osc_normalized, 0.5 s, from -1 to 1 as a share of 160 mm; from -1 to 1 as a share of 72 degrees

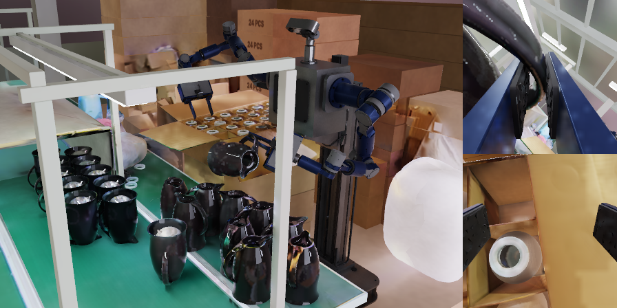R 217 -474 349, 4 63 -78, 99 -15 -7, 79. L 372 120 423, 63 -67 39, -65 -19 73, 11. Camera 1330 1418 946, -52 -78 -34, -83 56 0

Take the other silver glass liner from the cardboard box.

[-0.321, -0.365, -0.213, 0.175, -0.072, 0.116, -0.87, -0.159, 0.334, -0.042, -0.255, 0.126, 0.137, 1.00]
